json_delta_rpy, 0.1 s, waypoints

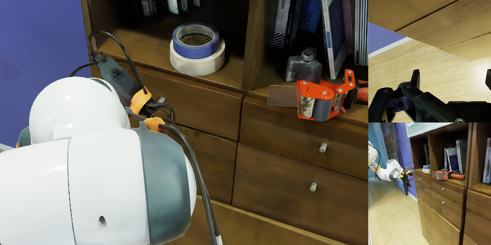R 559 292 225, 51 27 -82, -27 -85 -45, 83. Camera -158 -144 1062, 68 24 -70, 34 -94 0

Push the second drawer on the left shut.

{"arm": {"position": {"x": -19.7, "y": -4.0, "z": -9.0}, "rotation": {"roll": -0.7, "pitch": 2.3, "yaw": 0.3}, "grip": 1.00}}
